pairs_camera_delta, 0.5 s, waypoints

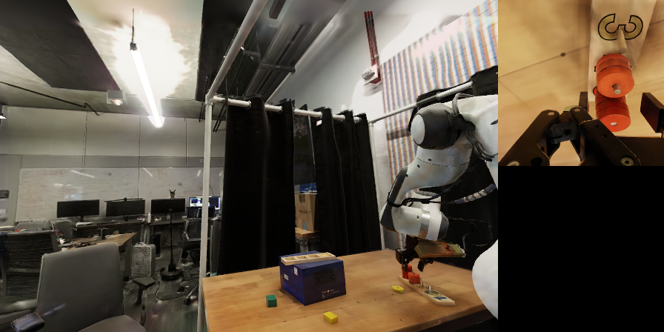R 670 421 826, 10 95 30, -99 7 11, 52. Camera 392, -4 -99 14

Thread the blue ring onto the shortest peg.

position x=-53 y=-143 z=-5 rotation rx=-1.0 ry=+0.3 rz=+0.3 grip=-1
